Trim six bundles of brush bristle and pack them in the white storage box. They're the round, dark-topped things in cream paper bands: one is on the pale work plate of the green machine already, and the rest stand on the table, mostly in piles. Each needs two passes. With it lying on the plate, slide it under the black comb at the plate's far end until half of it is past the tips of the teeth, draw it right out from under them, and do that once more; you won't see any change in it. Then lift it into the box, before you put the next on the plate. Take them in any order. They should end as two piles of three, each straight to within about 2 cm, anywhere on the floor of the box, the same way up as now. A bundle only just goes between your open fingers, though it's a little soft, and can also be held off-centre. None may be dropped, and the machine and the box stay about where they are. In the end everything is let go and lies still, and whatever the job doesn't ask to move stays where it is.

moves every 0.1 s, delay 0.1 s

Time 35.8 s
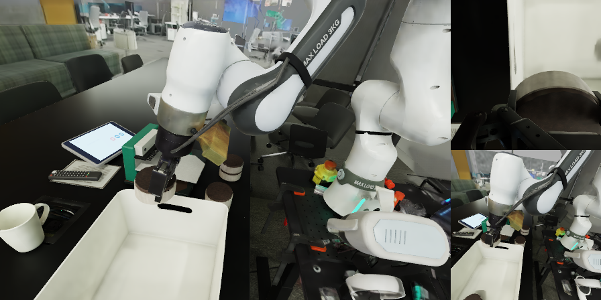C531 R475596338481598500490498400079e578468369

R483582450502501497490
R482594465
R482600476
R483593485
R483584490
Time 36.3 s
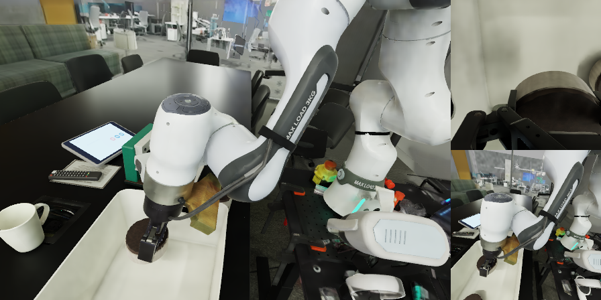C531 R474622325484599500491499400079e564480360

R484565492
R485550494
R486534495
R487524496
R489517498
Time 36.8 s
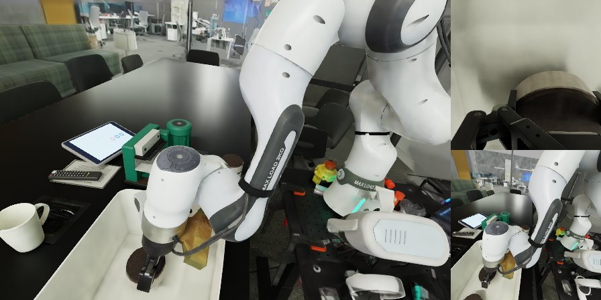C531 R472643323484599500491499400079e553494354

R490514499
R492512499
R493510499
R493509499
R493508500
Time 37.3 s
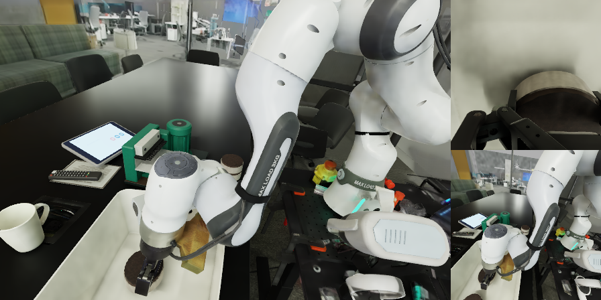C531 R472645323484599500491498400079e552496353

R493508500
R495507500
R497506499
R498503500
hold
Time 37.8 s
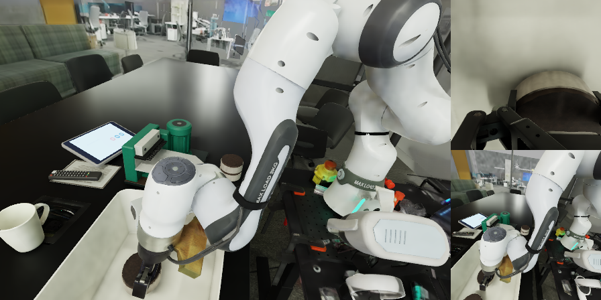C531 R470646323483599502490500401079e551498351

hold
hold
hold
hold
R501500501500500500514
R501500501500500500510
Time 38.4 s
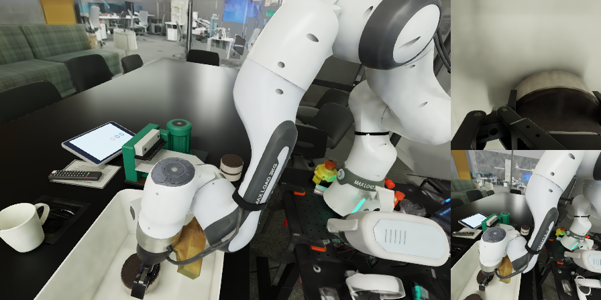C531 R470647323483598502490500401079e551498351

R501500501500500500510
R501500501500500500505
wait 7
R504490499
R505480499
R509457501
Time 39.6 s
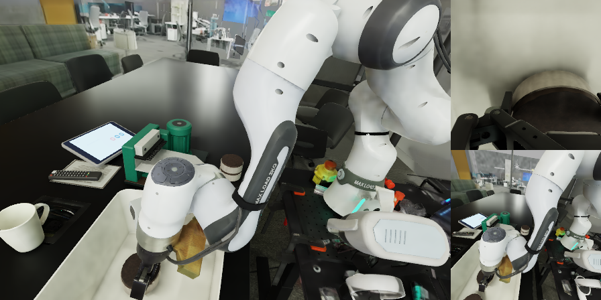C531 R469646323483598502490500401089e552497351

R513436504
R520416511
R525405517
R533402526501498497500
R539405534501497497500
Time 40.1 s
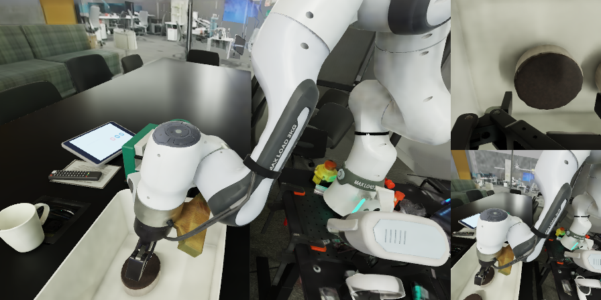C531 R469625324481598502488499401089e561485356

R547414545501497497500
R553423551500497497500
R561439559500497497500
R566452565499496498500
R570470569499496498500
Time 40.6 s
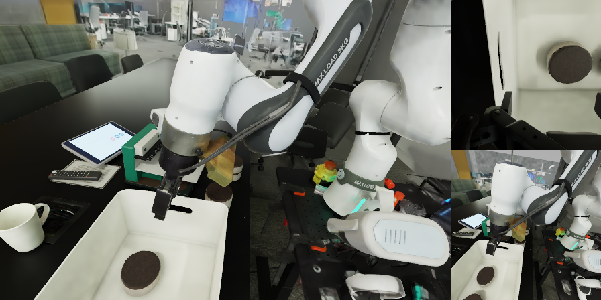C531 R480597340481598503489501401089e582466369

R572483572499497498500
R571501570498497498500
R567514566498497500500
R559531559497497501500
R553543554498497502500
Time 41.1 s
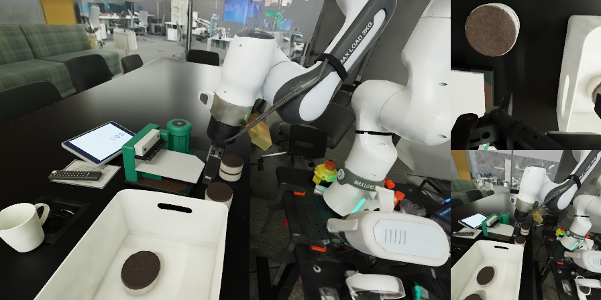C531 R502596367484599504490502400089e599459380

R544554547498496502500
R537561541499496502500
R526559533500497501500
R518557528
R509544520
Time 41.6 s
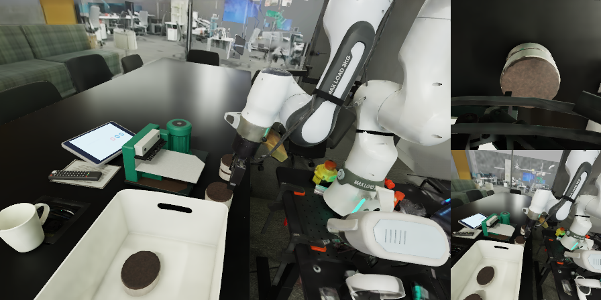C531 R518615383483599501492500400089e593460382

R504533514
R500519508
R496508505
R494501503
R493499503
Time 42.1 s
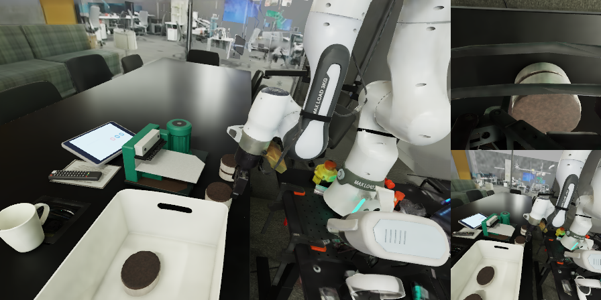C531 R522626387484599501493500400089e580465383

R494498503
R495498504
R496499504
R497500503
hold
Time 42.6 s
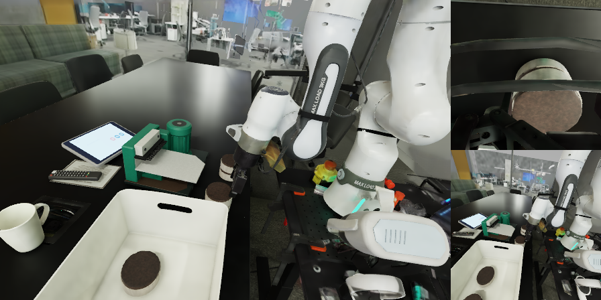C531 R520625387483599501494500400089e580465383

hold
hold
hold
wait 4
R502508499
R503517499
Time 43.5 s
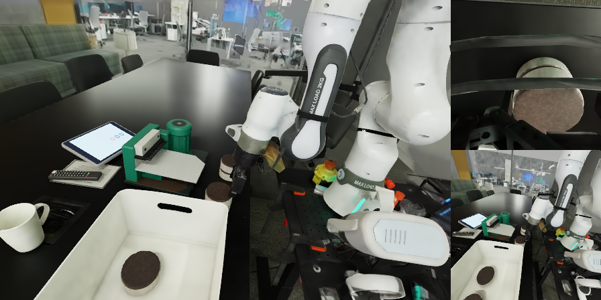C531 R520626387483598501494500400089e577467383

R503528499
R501535499
R493534500
R485529501
R481520501
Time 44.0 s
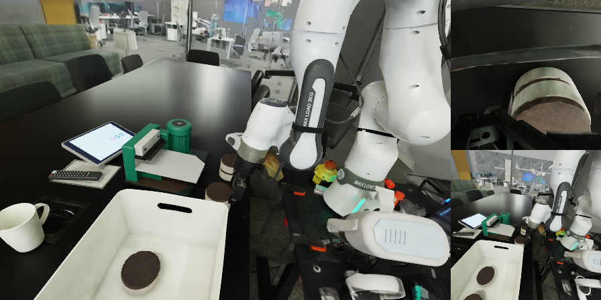C531 R520634387483598502494501400089e570471384

R480512501
R486506500
R492502500
R498501500
hold
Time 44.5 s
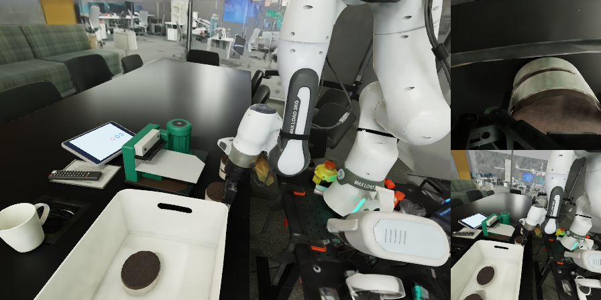C531 R515638388482598502494501400089e563476384

hold
hold
R501500499499500499460
R501500499499500499460
R501500499499500499460
R501500499500500499460
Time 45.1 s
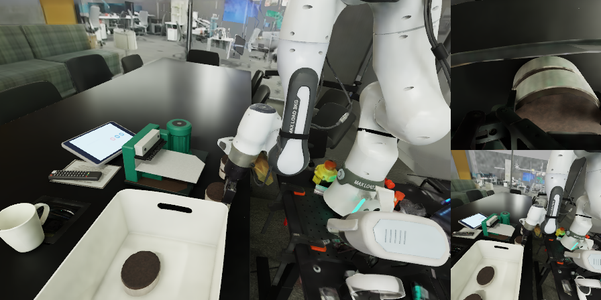C531 R515638388482598501494500400080e563476385

R501500499500500499460
R501500499500500499460
R501500499
R501500499
R501500499
hold
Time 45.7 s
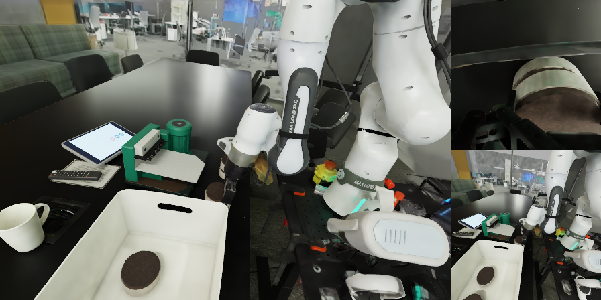C531 R515638388482598501493500400080e564476385

R501489500
R501478500
R496456504
R490435509500502501490
R478429521500503502490
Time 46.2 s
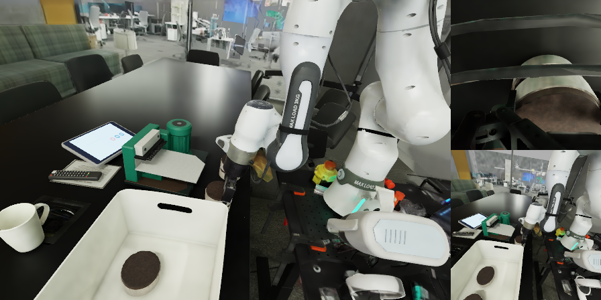C531 R514634388485599501494500400080e568473385

R469431530500505503490
R456452543501505503490
R446473552501505503490
R438496556500505502490
R434513557500504501490
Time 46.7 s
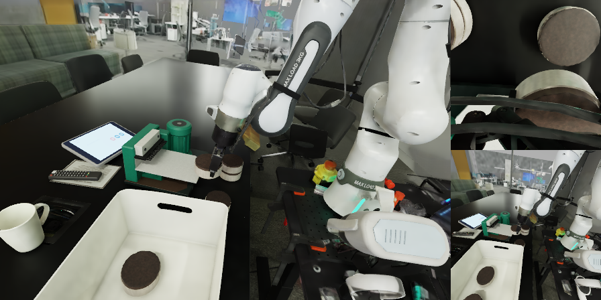C531 R501615400484599502487500401080e581465388

R438525550500504501490
R443531542499503501490
R457530529
R469526519
R480516510
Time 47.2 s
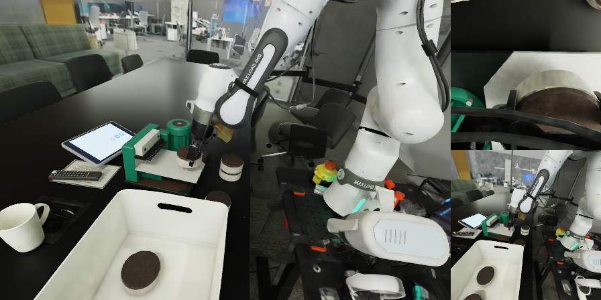C531 R484621416484599504482501402080e569473395

R487508505
R490501502
R492498502
R494498501
R495498501
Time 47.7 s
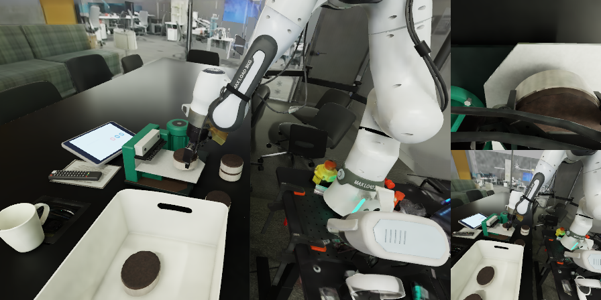C531 R481625418485599503482501402080e565477397

R496499501
R496499500
R497500500
hold
hold
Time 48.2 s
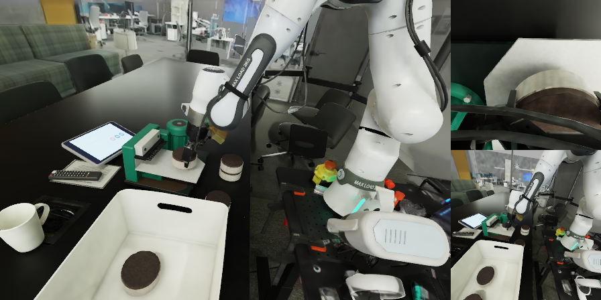C531 R480624418484599503482500402080e565477397

hold
hold
hold
hold
hold
hold
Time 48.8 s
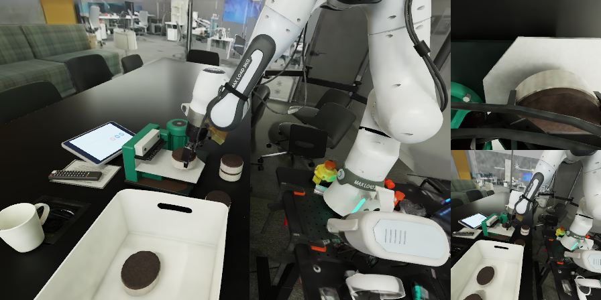C531 R480625418483598503482500402080e564477397

hold
R495507501500501499490
R489514502500501498490
R479518504
R471521505500501497490
R460516507500501497490
R452511508500501496490
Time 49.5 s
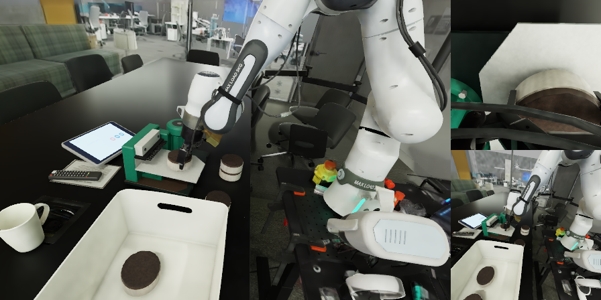C531 R475628419483599502482499402080e560481398

R442510510
R442511510501501498490
R454508509
R464507508501501500490
R477505506
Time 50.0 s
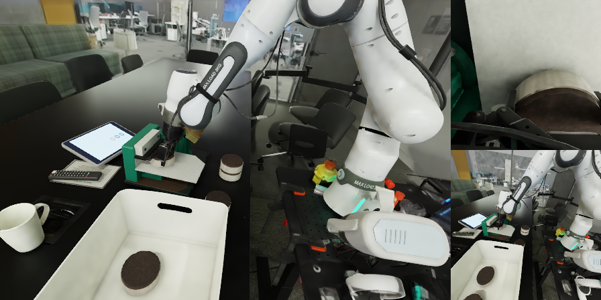C531 R457628422482598502483499401080e554489400

R485505504
R504504500
R521504496501501497490
R541503493501501497490
R559503489501501497490
